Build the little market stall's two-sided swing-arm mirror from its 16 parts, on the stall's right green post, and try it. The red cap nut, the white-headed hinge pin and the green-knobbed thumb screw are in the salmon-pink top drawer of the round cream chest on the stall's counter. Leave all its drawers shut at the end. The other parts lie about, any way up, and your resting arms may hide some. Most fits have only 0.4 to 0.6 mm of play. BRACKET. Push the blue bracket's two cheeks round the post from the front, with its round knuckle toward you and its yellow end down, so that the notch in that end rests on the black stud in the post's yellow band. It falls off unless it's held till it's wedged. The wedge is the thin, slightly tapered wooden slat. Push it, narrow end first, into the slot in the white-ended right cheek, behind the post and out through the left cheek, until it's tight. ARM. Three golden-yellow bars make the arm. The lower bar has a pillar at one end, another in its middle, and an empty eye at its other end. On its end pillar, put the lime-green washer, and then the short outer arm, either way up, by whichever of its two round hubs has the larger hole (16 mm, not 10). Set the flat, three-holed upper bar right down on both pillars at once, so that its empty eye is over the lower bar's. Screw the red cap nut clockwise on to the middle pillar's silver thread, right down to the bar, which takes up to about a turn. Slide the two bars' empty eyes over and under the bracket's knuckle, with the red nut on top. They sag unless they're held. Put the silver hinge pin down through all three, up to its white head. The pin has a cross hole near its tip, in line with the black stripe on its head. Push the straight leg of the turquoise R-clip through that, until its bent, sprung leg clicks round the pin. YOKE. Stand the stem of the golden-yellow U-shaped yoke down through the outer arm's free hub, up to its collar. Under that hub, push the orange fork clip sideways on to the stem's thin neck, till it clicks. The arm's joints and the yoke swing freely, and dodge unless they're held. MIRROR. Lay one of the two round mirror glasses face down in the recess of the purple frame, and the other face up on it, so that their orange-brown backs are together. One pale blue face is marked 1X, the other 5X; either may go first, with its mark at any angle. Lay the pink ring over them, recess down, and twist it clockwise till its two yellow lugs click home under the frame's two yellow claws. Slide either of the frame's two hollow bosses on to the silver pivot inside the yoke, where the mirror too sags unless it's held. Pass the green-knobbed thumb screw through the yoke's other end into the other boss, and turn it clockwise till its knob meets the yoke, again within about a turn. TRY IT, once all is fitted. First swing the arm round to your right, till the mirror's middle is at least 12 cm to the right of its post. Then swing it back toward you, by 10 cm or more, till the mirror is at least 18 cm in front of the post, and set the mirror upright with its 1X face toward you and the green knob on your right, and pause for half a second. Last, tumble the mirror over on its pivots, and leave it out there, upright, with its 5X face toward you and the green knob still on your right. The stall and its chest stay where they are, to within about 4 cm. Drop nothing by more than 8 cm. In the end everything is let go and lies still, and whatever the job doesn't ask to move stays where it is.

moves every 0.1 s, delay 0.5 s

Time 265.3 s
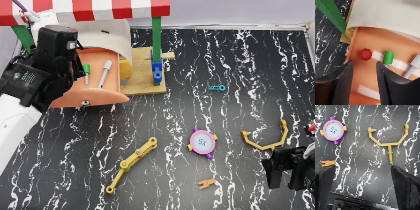C564 R575656297485557581598500518089 L443646352471558576593498538036

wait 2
L500505502
L499509504
L499513506
L498515507
L498514508
L498512509
L498511509
L498511509
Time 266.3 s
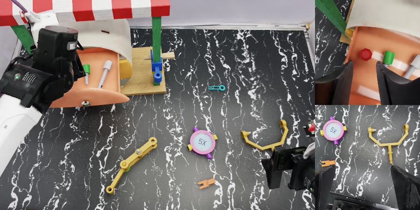C564 R575656297485557581598500518089 L443648352471559575593498538036

L498513509
L499514508
L500513508
L500514508
